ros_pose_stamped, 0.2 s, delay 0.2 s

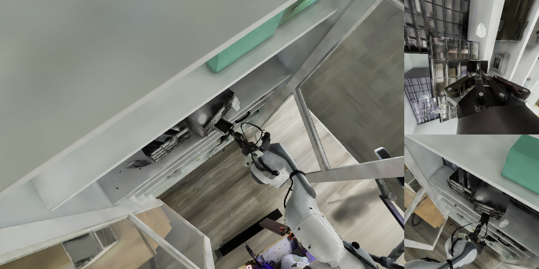R 768 -84 48, 94 9 -34, -33 -9 -94, 8. Camera 608 194 1124, 21 -13 -97, -54 -84 0
pose: {position: {x: 0.7680, y: -0.0845, z: 0.0475}, orientation: {x: -0.621, y: 0.531, z: -0.400, w: 0.415}}
gripper: {position: 0.0079}

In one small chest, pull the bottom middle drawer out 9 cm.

pose: {position: {x: 0.7533, y: -0.0881, z: 0.0465}, orientation: {x: -0.625, y: 0.528, z: -0.402, w: 0.411}}
gripper: {position: 0.0000}
